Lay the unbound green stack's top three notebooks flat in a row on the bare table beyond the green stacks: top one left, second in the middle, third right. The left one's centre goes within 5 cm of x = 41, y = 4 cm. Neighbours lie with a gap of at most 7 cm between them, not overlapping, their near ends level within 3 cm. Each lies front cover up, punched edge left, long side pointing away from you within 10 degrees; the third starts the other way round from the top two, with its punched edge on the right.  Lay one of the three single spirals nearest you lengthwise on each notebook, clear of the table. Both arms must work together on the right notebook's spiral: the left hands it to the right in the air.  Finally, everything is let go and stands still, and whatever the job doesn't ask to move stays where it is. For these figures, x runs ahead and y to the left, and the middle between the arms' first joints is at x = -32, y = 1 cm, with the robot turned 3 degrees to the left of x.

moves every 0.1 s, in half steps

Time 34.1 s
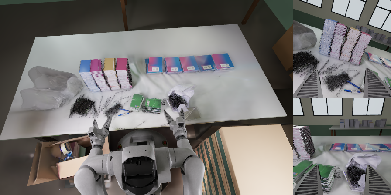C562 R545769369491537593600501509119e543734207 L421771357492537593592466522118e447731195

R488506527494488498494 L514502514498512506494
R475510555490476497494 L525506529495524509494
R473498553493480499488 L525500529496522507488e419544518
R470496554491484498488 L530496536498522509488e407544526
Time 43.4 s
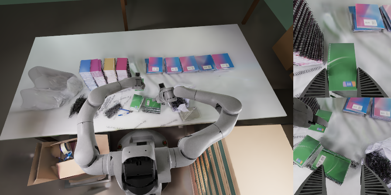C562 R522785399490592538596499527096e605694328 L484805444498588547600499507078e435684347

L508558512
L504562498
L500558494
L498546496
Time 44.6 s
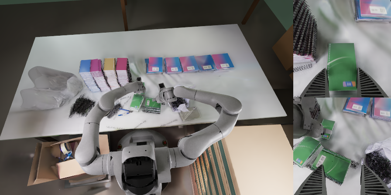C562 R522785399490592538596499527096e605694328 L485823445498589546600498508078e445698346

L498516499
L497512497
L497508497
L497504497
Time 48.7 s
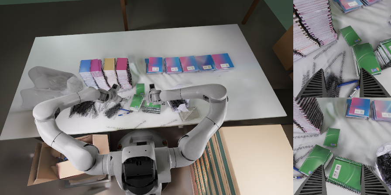C562 R503786401493590544599500515096e590683343 L448793405520589542591499459094e382666319

R435510506507510498500 L441496455500516500500
R434510510507512498500 L444492455500518500500
R441516505504514498500 L442492457500516500500
R441518505507514498500e401484537 L464494478500508500500
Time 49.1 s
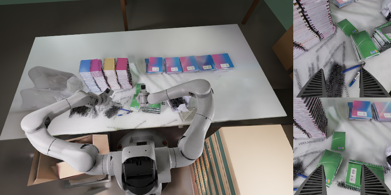C562 R489787402497588548600501505096e573683352 L438792396525589539586499449094e373667308

R438516508507514498500e390476531 L485496496
R437510512510512498500 L496500502
R447528516510516498500 L494502500
R463552510507522498500 L494502500
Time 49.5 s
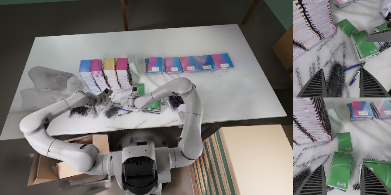C562 R475791404502586551600502493096e553683357 L437792396525589539586498448094e373668306

R474554509505520497500e404524503 L494500500
R492532509504510495500e442506498 L496500502
R502526513505508497500
R514532514505510497500
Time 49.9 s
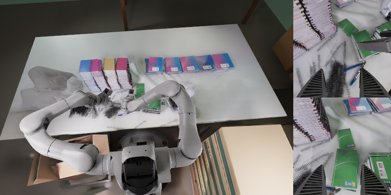C562 R471798403507586551599502484096e542688357 L437792396525589539586499448094e373667306

R517536511504510495500
R518528513504510495500
R518522513504508495500
R518518513504506495500
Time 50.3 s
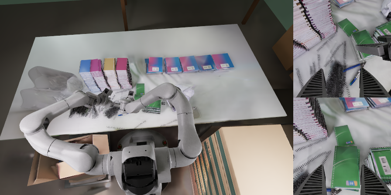C562 R471804403510586550598501478096e538693357 L437792396525589539586499448094e373667306

R518514513504504495500
R520512514504504495500
R518512515504504495500
R518510515505504497500
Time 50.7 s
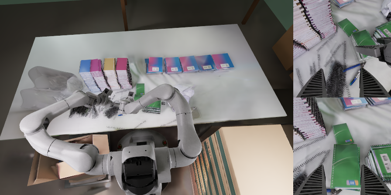C562 R471806403511586550597501476096e536695357 L436792396525589539586499448094e373667306

R518510515505504497500 Le505490504
R518506515504502495500 Le505490504
R518500515504500495500 L505492507
R518498515504500495500 L504498501
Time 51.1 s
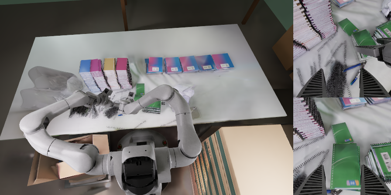C562 R471808403512586550597501474096e536696356 L436792396524589539585499448094e373666307

R517498514504500495500
R517498514505500497500
R516498516505498497500
R508496512
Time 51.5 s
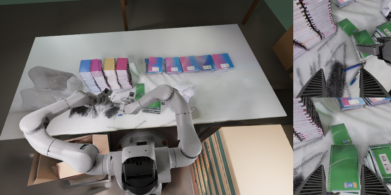C562 R473808404513585551597500474096e536695356 L436792396525589539586499448094e373666307

R504496508
R502498504
hold
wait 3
R502510501
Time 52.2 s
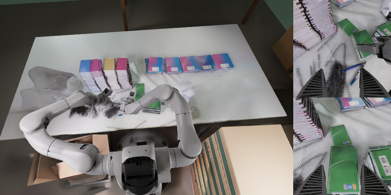C562 R473808405513585551597500475096e536695356 L436792396525589539586499448094e373666307

R503522500
R500516500500502500494
R499506502500502500494
R499502502500500500488
